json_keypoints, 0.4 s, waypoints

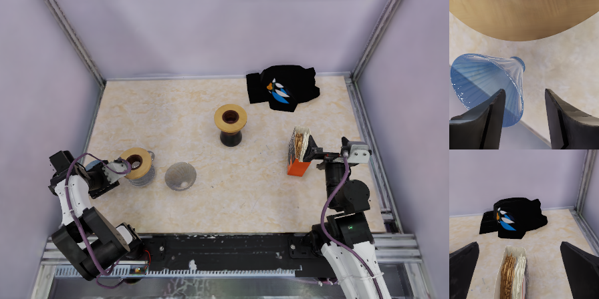R 243 -298 284, 98 -5 19, -4 -100 -7, 91. L 216 433 74, 49 -11 -87, -79 -46 -39, 43. Camera -157 -31 955, 49 3 -87, 0 -100 -4
{"right": {"points": [125.8, -291.8, 261.9, 245.6, -242.4, 288.2, 241.3, -353.4, 280.4]}, "left": {"points": [157.5, 445.6, 177.8, 191.5, 418.5, 61.6, 241.3, 447.5, 86.3]}}

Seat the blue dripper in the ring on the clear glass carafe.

{"right": {"points": [125.8, -291.7, 261.8, 245.6, -242.4, 288.3, 241.3, -353.4, 280.4]}, "left": {"points": [159.8, 446.9, 176.3, 193.5, 423.0, 59.5, 242.2, 452.4, 83.9]}}
